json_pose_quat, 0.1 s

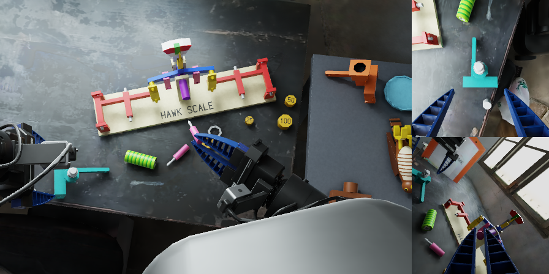R 332 -32 143, 75 66 -7, 49 -48 73, 11. L 351 260 90, -2 -23 -97, -99 10 0, 81. Camera 126 7 869, 28 -7 -96, -23 -97 0
{"right": {"position": [0.332, -0.032, 0.143], "rotation": [0.032, 0.525, 0.508, 0.682], "gripper": 0.011}, "left": {"position": [0.351, 0.260, 0.090], "rotation": [0.087, 0.665, -0.737, 0.078], "gripper": 0.081}}

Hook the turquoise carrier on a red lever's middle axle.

{"right": {"position": [0.332, -0.033, 0.143], "gripper": 0.000}, "left": {"position": [0.351, 0.258, 0.086], "rotation": [0.065, 0.660, -0.746, 0.056], "gripper": 0.082}}
